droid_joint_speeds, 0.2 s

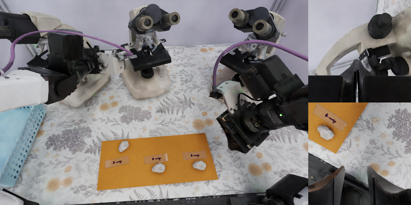R joints 26 54 46 -60 -4 -9, 154 -224 129, 31 22 -93, 59 -81 1, 39. L joints -23 89 53 13 -15 80, 451 201 208, 92 -10 -37, -37 0 -93, 0. Camera -47 -2 571, 61 -2 -79, -5 -100 -1

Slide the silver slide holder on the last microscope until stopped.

[0.00, 0.00, 0.00, 0.00, 0.00, 0.00, 0.55, 0.01, -0.01, 0.00, 0.00, 0.04, 0.01, 1.00]
